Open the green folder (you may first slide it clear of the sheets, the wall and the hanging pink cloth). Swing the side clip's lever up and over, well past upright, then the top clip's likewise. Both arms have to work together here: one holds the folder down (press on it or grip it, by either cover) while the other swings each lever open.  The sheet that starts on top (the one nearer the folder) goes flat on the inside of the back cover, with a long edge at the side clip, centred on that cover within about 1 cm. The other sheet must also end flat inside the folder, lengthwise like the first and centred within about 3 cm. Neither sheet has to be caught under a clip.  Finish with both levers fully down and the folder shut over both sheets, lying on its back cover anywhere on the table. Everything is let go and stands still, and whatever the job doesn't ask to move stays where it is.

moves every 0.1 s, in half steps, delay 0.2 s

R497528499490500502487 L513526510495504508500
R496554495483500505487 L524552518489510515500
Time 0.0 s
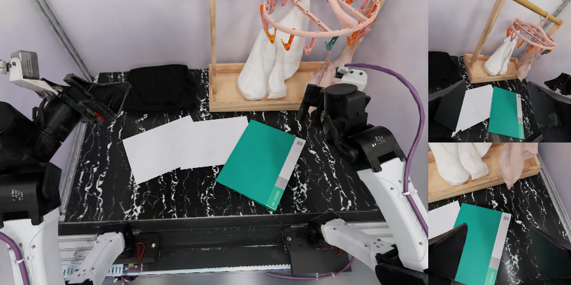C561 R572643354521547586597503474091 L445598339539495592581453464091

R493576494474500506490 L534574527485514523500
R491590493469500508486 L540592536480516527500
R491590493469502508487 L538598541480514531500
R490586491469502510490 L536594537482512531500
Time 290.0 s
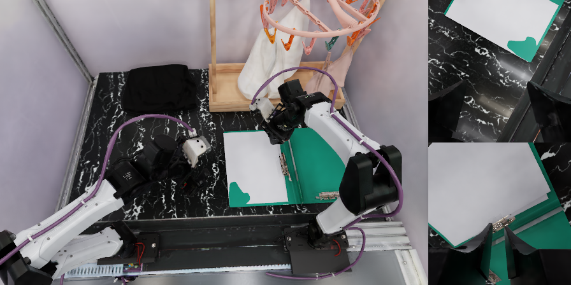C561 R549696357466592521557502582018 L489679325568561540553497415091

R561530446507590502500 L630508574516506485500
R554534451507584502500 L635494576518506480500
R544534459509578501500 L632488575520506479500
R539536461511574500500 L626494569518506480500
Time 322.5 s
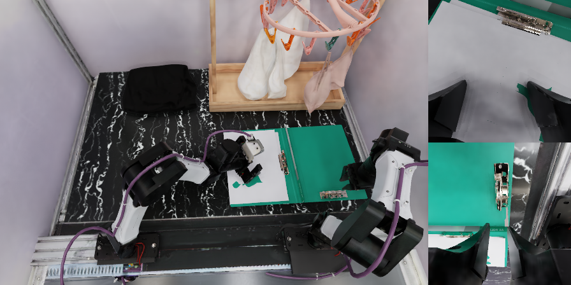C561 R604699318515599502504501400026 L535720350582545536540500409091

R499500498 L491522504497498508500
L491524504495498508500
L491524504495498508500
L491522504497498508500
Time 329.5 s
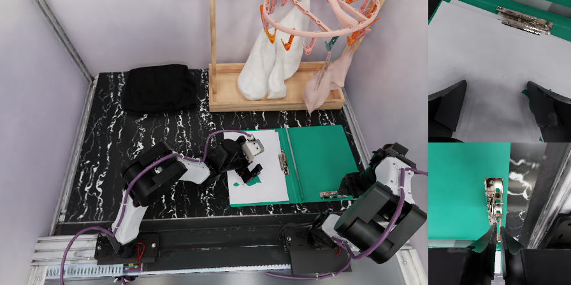C561 R607712315508600501505501400007 L536720350582545536540500408091

R546510508500502478500 L491522504497498508500
R544510509500502478500 L489522504497498508500
R540508508501502480500 L491522504497498508500
R531504507501502487500 L491522504495498508500
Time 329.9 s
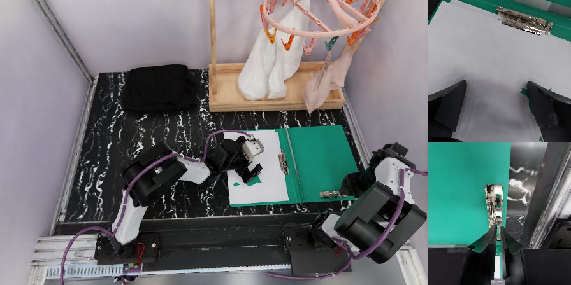C561 R609713315512599501506500400007 L536720350582545536540500408091

R520498507501502491500 L491522504495498508500
R513494506 L489522504497498508500
R511492506 L489524504497498508500
R508492505 L489522504497498508500
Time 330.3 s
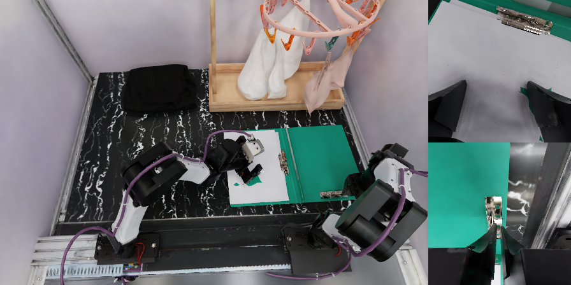C561 R612715315517599500505500400006 L536720350582545536540500408091

R508492505 L489522504497498508500
R506492504 L489522504497498508500
R506492504 L489524504497498508500
R506492504 L489524504497498508500
R506492504 L489524504497496508500
R504492505 L489522504497496508500
R504492505 L489524504497496508500
R503492503 L489524504497496508500
R503494503 L487524505497496508500
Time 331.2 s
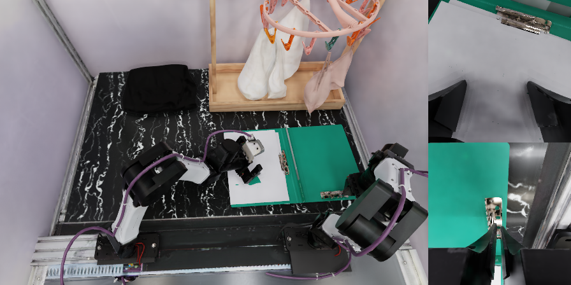C561 R613715316518598501505500400006 L536720350582545535540500408091

R501496502 L488524507497496508500
L487524505497496508500
L488524507497496508500
L488524507497496508500
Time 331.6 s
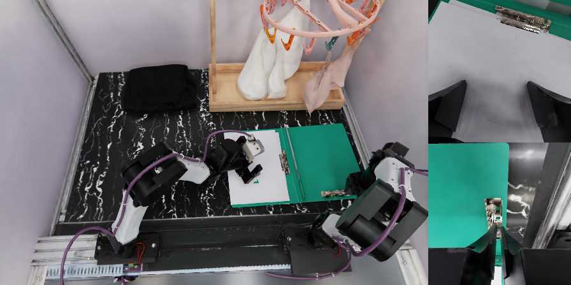C561 R614714316519598501505500400006 L536720350582545535539500408091

R497500499501500502490 L488524507497496508500
L488524507497496508500
L488524507497496508500
L488524507497496508500
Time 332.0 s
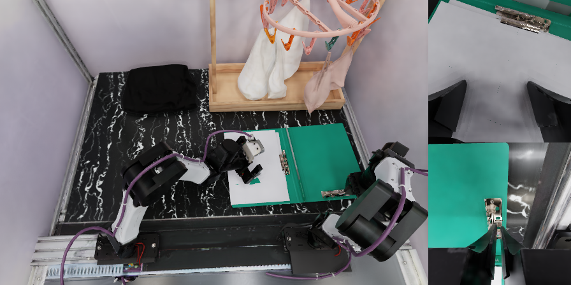C561 R614714316519598501505500400006 L536720349582545535539500408091

L487524505497496508500
R504508500 L488524507497496508500
R513516499 L488524507497496508500
R517524500 L488524507497496508500
R522532502 L488524507497496508500
R519530504 L486524508495494508500
R517530504 L484524508495494508500
R517532504 L486524508495494508500
R517536504 L486524508495492508500
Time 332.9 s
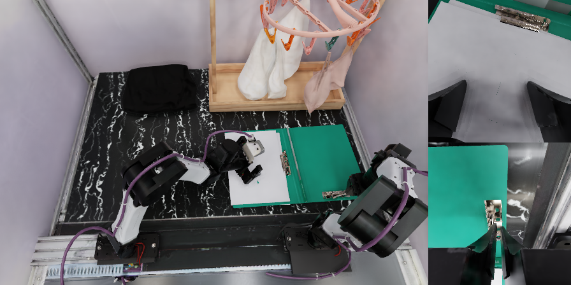C561 R615716316518598500504499400006 L536720349583544534538500408091

R515534505 L484524508495492508500
R512536504 L484524508495492508500
R512536504 L484524508495494508500
R510538505 L485524510495494508500
